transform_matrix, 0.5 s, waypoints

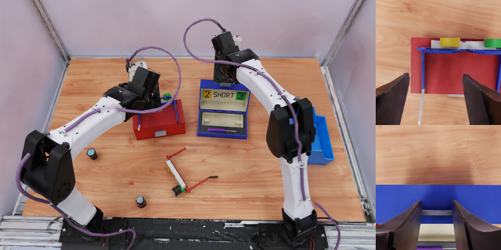R 508 -114 145, 64 -4 -77, -6 -100 0, 40. L 380 171 157, 70 14 -70, 19 -98 -1, 69. Camera -184 -10 942, 53 3 -85, 3 -100 -2
right matrix: 0.765 -0.062 0.641 0.508 -0.049 -0.998 -0.038 -0.114 0.643 -0.002 -0.766 0.145; gripper: 0.040
left matrix: 0.692 0.188 0.697 0.380 0.122 -0.982 0.144 0.171 0.712 -0.015 -0.702 0.157; gripper: 0.069

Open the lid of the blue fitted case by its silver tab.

right matrix: 0.767 -0.061 0.639 0.510 -0.049 -0.998 -0.037 -0.113 0.640 -0.003 -0.768 0.142; gripper: 0.037
left matrix: 0.692 0.188 0.697 0.380 0.122 -0.982 0.145 0.171 0.711 -0.015 -0.703 0.157; gripper: 0.068
